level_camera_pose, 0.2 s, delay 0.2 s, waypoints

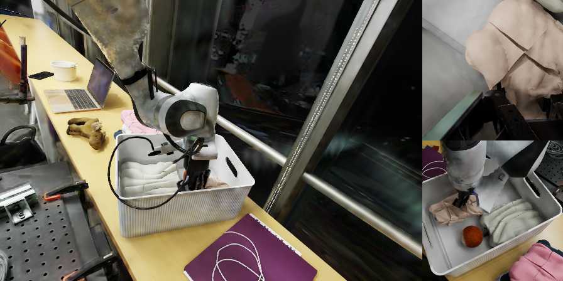R 48 485 460, 10 97 -24, 53 15 83, 38. Camera 548, 11 49 86, 98 -21 0
R512621365510597476553515583038

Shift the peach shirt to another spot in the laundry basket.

R512621365510597476553515583000
